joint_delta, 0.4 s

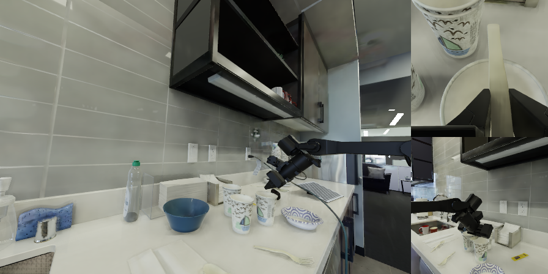R joints -10 106 106 -46 -12 -12, 500 -51 146, 71 8 -70, 12 -99 0, 9. Camera 225 553 294, 75 -66 8, -66 -75 6

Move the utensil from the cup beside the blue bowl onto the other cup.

R507534509525507508491
